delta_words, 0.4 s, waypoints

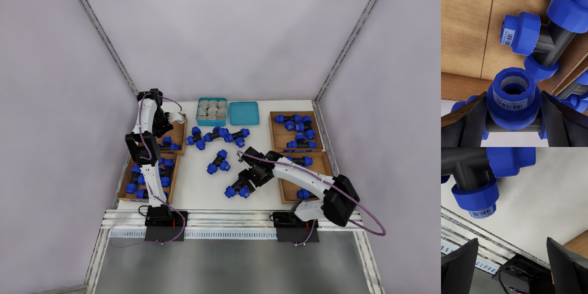R 126 891 294, -17 98 8, 81 9 59, 75. L -371 858 593, 0 100 0, 29 0 -96, 55. Camera 981, -4 87 49, 100 5 0

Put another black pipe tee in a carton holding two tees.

R left 38 up 2 near 3 tipaway 3 ccw 4 tipright 3 open 1 L left 36 down 8 away 14 cw 14 close 41
